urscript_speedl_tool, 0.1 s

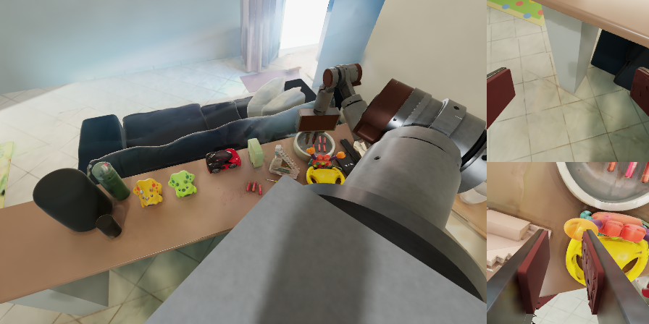R 287 715 688, 1 100 1, 100 -1 5, 22. L -692 806 -24, -56 68 48, 65 0 76, 84. Base. Head -49 52. Camera 882, 0 78 62, 100 0 0

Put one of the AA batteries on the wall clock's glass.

speedl(in_tool([-0.174, -0.201, 0.012, 0.00, 0.01, -0.47]), a=5) # right
rq_move(174) # right
speedl(in_tool([0.000, 0.000, 0.000, 0.00, 0.00, 0.00]), a=5) # left
rq_move(0) # left
set_base([0.000, 0.000, 0.00])
set_head([0.00, 0.00])
